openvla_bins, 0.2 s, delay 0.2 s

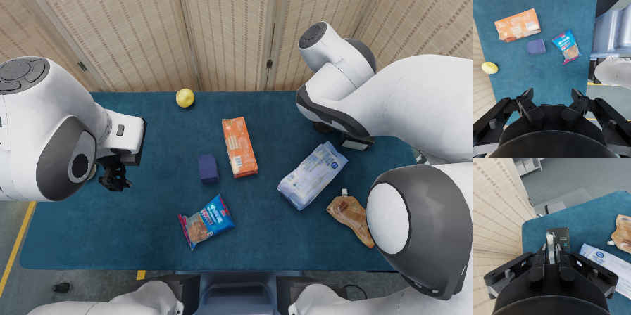R 371 -180 786, 63 28 73, -22 96 -17, 21. L -254 20 597, 1 36 93, -3 93 -36, 85. Camera 875, -2 -39 -92

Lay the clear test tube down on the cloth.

124 128 131 128 127 126 235 128 128 128 128 128 128 255
